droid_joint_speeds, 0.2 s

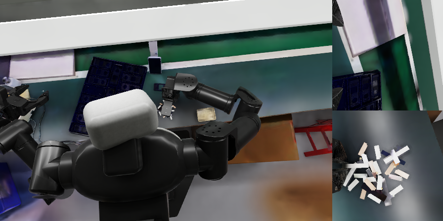R joints -35 -46 69 -105 48 -15 77, 309 -154 16, 0 0 -100, 31 95 0, 7. L joints 13 16 44 -131 -18 55 -80, 376 446 249, 74 -31 -60, -38 -92 1, 92. Camera 15 -100 1197, 20 -2 -98, -11 -99 0

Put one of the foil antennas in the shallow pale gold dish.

[0.00, 0.00, 0.00, 0.00, 0.01, 0.00, 0.00, 1.00, 0.00, 0.00, 0.00, 0.00, 0.00, 0.00, 0.00, 0.00]
